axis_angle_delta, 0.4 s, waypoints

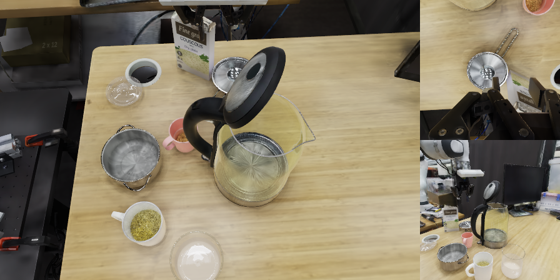R 592 175 222, 6 4 -100, -99 12 -6, 46. Camera 554 -244 623, 3 45 -89, 100 -6 0

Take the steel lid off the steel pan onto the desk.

position: 6.3 4.2 -9.1; rotation: -0.03 0.13 0.99 20.7; gripper: 3.7
